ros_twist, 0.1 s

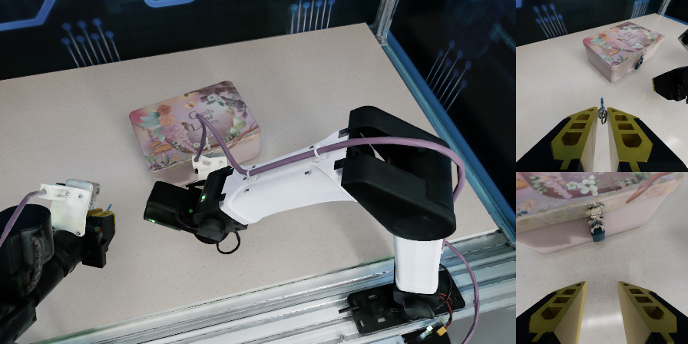R 259 -12 52, 63 -9 -77, -11 -99 2, 40. L 233 185 129, 76 -35 -55, -42 -91 -1, 12. Camera -103 -8 702, 53 -13 -84, -23 -97 0

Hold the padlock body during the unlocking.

right_twist: {linear: {x: 0.026, y: -0.029, z: -0.045}, angular: {x: -0.03, y: -0.62, z: 0.34}}
right_gripper: {position: 0.040}
left_twist: {linear: {x: 0.000, y: 0.000, z: 0.000}, angular: {x: 0.00, y: 0.00, z: 0.00}}
left_gripper: {position: 0.000}
